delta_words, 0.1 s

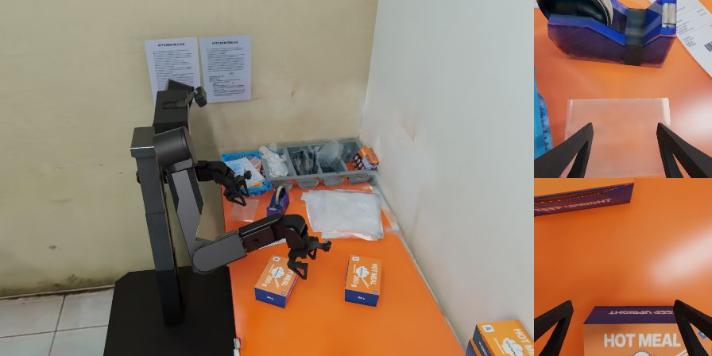R 141 1158 1160, 30 95 -12, -37 0 -93, 99. L -92 1193 1588, 62 77 -11, -18 0 -98, 60. Camera 1262, 0 56 83, 100 0 0

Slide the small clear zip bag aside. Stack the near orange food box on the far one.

R right 2 up 2 away 1 tipaway 0 L left 3 down 3 near 1 tipleft 1 open 2
